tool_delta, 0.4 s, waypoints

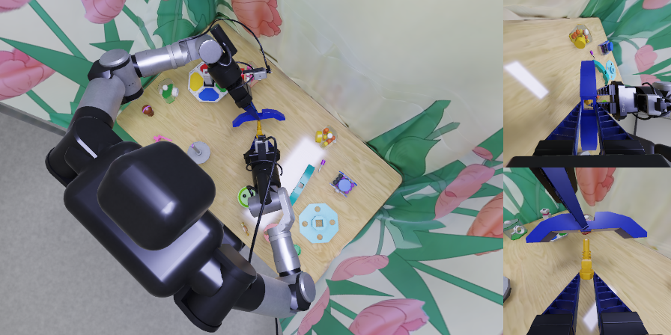R 33 1147 256, -11 49 86, 99 -1 13, 26. L 23 1084 321, 59 60 -54, 8 -71 -70, 28. Camera 1235, 0 99 13, 100 0 0

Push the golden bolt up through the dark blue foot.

R519501505501504496474 L500500500500500500472
